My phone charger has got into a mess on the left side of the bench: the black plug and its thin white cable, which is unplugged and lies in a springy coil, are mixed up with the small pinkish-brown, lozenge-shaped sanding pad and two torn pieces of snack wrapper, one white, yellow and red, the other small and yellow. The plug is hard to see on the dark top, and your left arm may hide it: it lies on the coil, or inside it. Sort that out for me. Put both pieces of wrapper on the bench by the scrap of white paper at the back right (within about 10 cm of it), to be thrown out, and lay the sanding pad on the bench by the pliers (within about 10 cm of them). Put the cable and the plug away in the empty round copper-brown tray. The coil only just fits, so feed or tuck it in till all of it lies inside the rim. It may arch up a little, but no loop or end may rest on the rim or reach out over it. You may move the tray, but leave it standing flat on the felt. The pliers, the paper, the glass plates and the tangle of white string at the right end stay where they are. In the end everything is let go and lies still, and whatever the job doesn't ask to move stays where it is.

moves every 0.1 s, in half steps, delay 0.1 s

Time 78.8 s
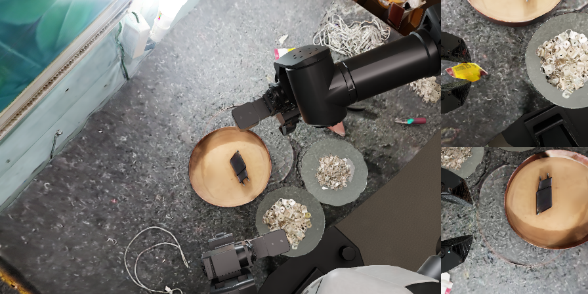C580 R537752309499600500456500590045e604652309 L504761229501600500525500403026e457692171

L517574504
L512568495
L505552497
L505542494
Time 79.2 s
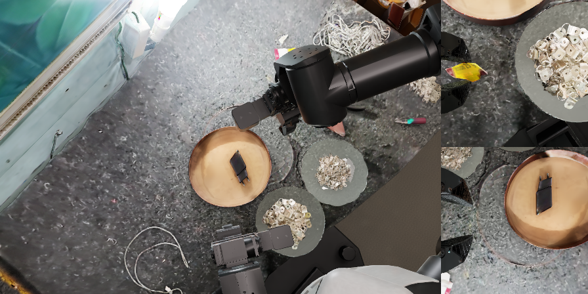C580 R537752309499600500456500590045e604652309 L506774232499600501521501402026e461697172

L504524495498500499514
L505510494498500499511
L504504498498500499509
L504504498
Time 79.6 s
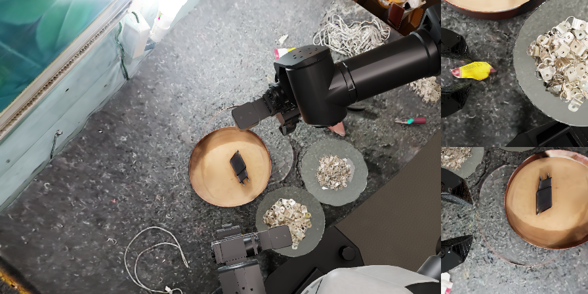C580 R537752309499600500456500590045e604652309 L506777232500600500521500402035e463699170

L504504498
L507502498
L506502500
hold
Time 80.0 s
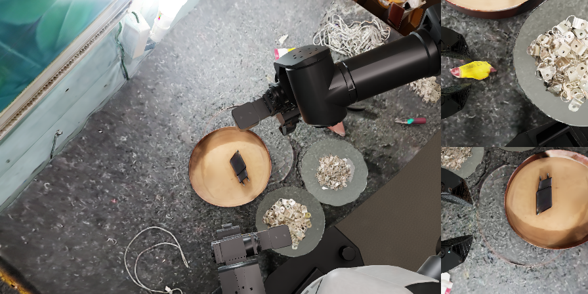C580 R537752309499600500456500590045e604652309 L506778232500600500521500402036e463699170

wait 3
L500472500
L500446500
L480418512
L463404513503504500500
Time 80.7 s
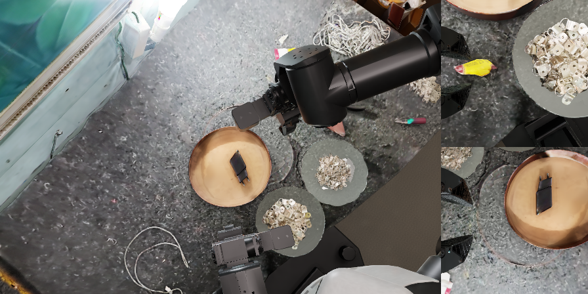C580 R537752309499600500456500590045e604652309 L507771231501600498521498402036e460696171

R491502474499502502500 L418430522505516494500
R483506449499504504500 L387460528505528488500e434434417
R468508410496506507500 L358478529503526487500e441428421
R459510387494510510500e463548497 L348484537505526488500
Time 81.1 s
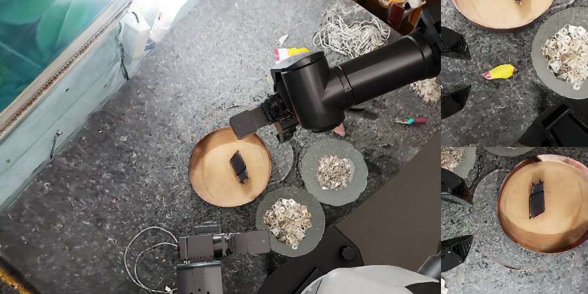C580 R534753302497600500459499591045e602655309 L494760233510600498503497400036e451686163

R451512372491510513500e455550494 L345496534502524488494
R453512376495512512500 L349502529502526488494
R454514369495512512500 L380530524502518494495
R455514365492512512500 L409558517500510497500
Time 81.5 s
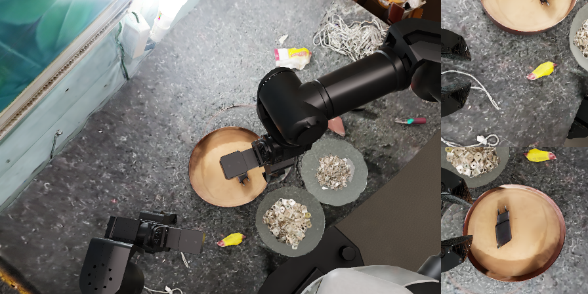C580 R524754278488599498466497594045e593665308 L467761239519598496482500402032e445677158

R463518367492510509500 L461562509500506497500
R465518371495508509500 L480554502
R467522369494508510500 L497532497
R467526372494510510500 L501512496
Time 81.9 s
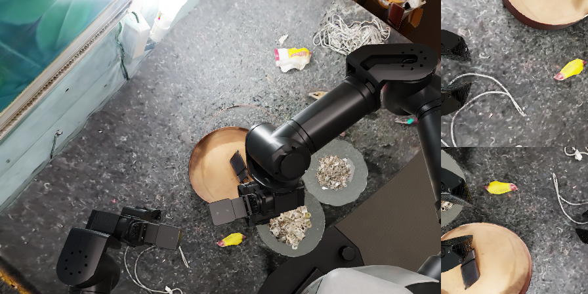C580 R514757251478597497476498597045e583675304 L459772241521598496479501402030e447679163

R479554401495506506500
R489578430495502503500
R500574466
R507558485
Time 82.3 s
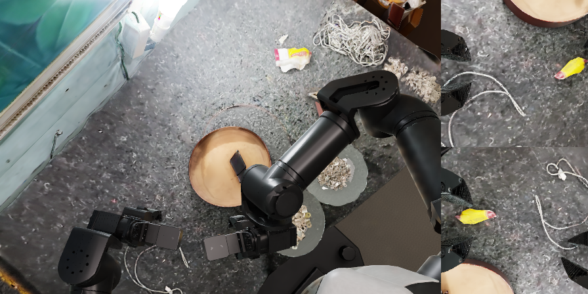C580 R508768234472596495480499598045e576686297 L459773241521598496479501402030e447679163

R504532498
R504512498
hold
hold
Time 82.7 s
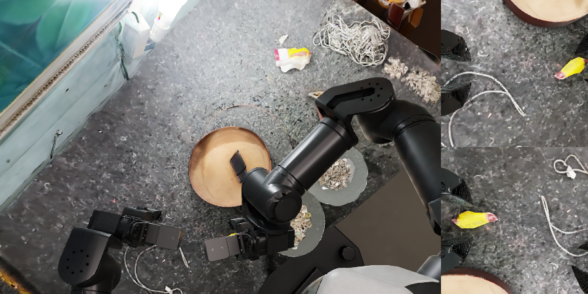C580 R509774233473596495480500598045e577689295 L459773241521598496478501402030e447679163

hold
R501504498 L498504499
R501508498 L498510499499502502500
R501510498 L498512499
R501506498 L503508500
R501506498 L501508498
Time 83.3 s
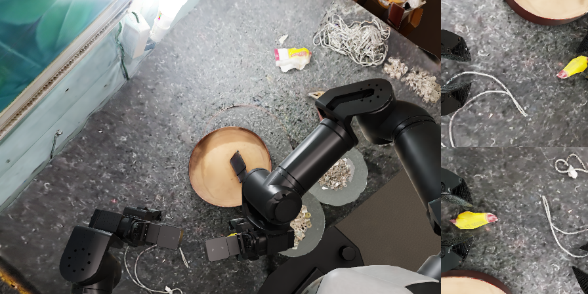C580 R509775233473596495480500598045e577690295 L458774241520598495478500403030e447680164

R501510498 L501512498500502500500
R501510498 L503516497
R501508498 L503512497
R500508500 L503512497
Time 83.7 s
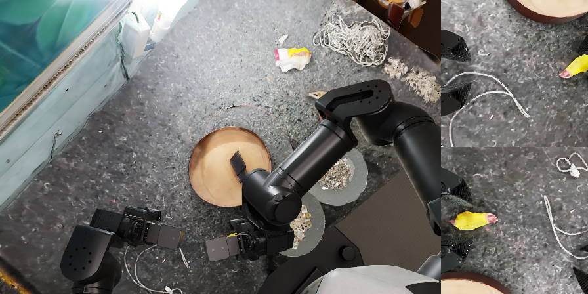C580 R509777233473596495480500598045e577690294 L458776241519598496477500403030e448680164

R501510498 L504512498
R501510498 L505514497
R501506498 L504512498
L503512497
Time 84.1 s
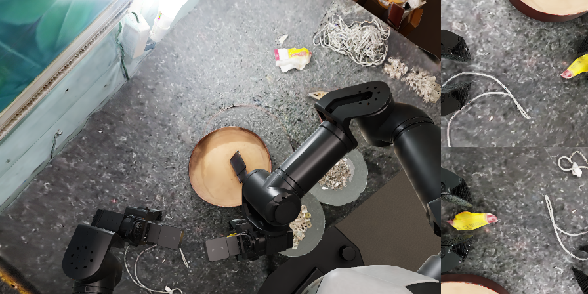C580 R509778233473596495480500598045e577691294 L458777241519598496477500403030e448681165

L503512497
L503514497
L504512498
L500500500
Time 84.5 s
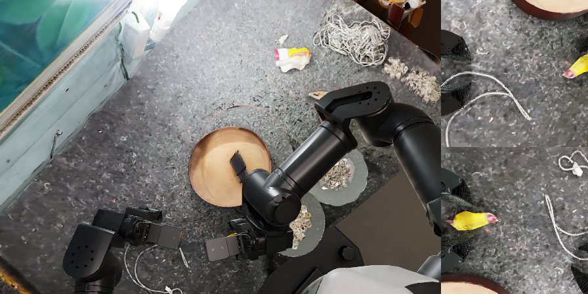C580 R509778233473596495480500598045e577691294 L458779241519598496477500403030e448681165

L500500500
hold
hold
hold
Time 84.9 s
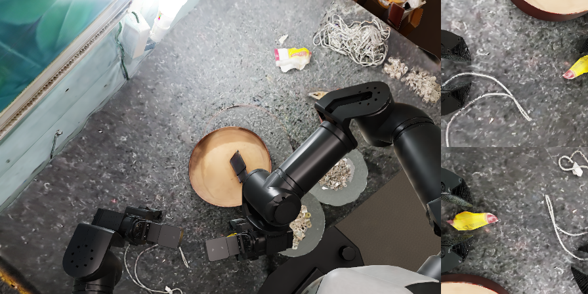C580 R509778233473596494480500598045e577691294 L458779241520598496477500403030e448681166

L500498500
R500500500500500500460 L500498500500500500470
R500500500500500500460 L501500498500500500470
R500500500500500500466 L498500499500500500480
R498500506502500501485
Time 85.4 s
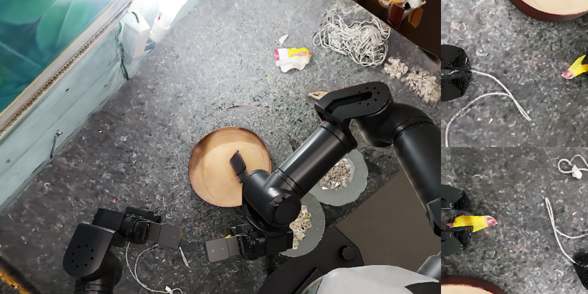C580 R509778232473596494480501598008e577691294 L458779241520598496477500403002e448681166

R500502506
R502500504
hold
hold
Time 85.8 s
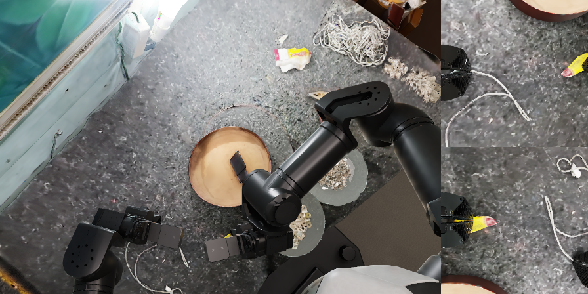C580 R509778232472596494480500598000e577691294 L458779241520598496477500403001e448681166

R502494501 L498492499
R502486501 L500486500
R498464499 L499464502
R495442496 L499442504
R493460496 L496458507
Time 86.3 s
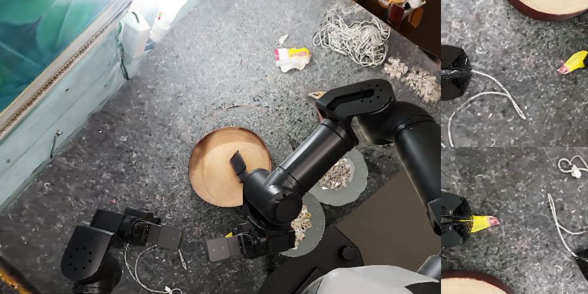C580 R510774233474596495480500598000e577690295 L458774240520598495477499403001e447680164

R494484498 L498484506
R498496499
R497496497
R498496496
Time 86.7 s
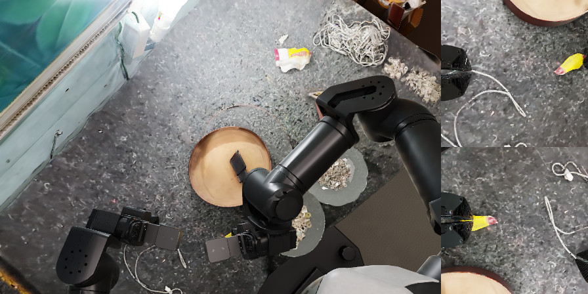C580 R509771233473596495480500598000e576688295 L458771241520598496477500403001e447678163

R498496496
R498498496
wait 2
R499510502502500488540
R497520503504500477540
R492522509507500477536
R494522510507498480517
R496514507505500488506
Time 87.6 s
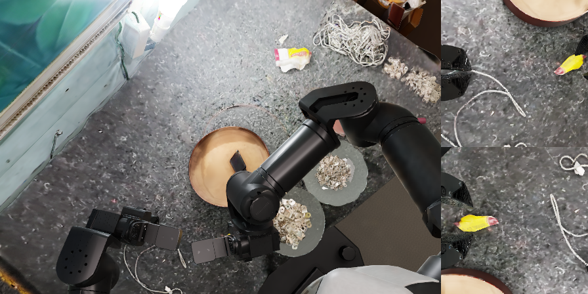C580 R509774233487599496480501598040e568688293 L458771241520598496477500403001e446678163

R498506506
R503502503
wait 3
R502506501
R504510501
